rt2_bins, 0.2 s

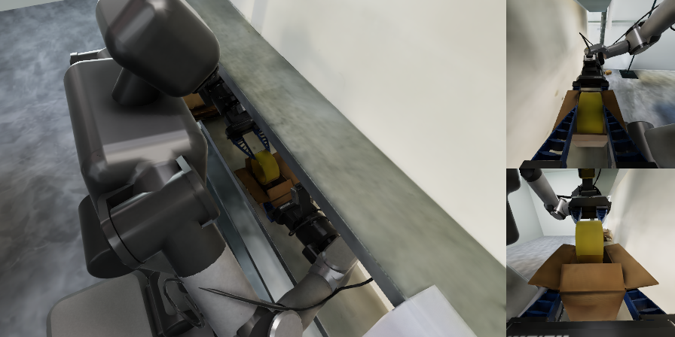R 291 -43 82, -10 98 -14, 99 10 0, 82. L 281 38 171, 11 -94 -32, -99 -11 0, 45. Camera 0 -501 825, 28 58 -77, 90 -43 0

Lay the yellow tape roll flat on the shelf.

0 128 128 128 128 128 128 82 125 147 140 112 125 138 183
